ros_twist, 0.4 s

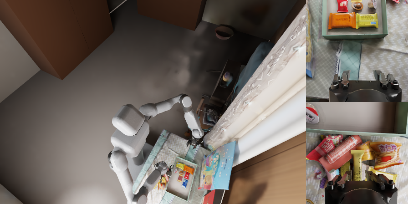R 309 -82 33, 2 -10 -99, 15 -98 10, 33. L 461 301 130, 0 -20 -98, -100 -8 2, 56. Camera 367 -347 1858, -25 47 -84, 88 47 0

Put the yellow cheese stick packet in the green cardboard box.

right_twist: {linear: {x: 0.002, y: -0.002, z: -0.006}, angular: {x: 0.00, y: 0.00, z: 0.00}}
right_gripper: {position: 0.032}
left_twist: {linear: {x: 0.000, y: 0.000, z: 0.000}, angular: {x: 0.00, y: 0.00, z: 0.00}}
left_gripper: {position: 0.057}
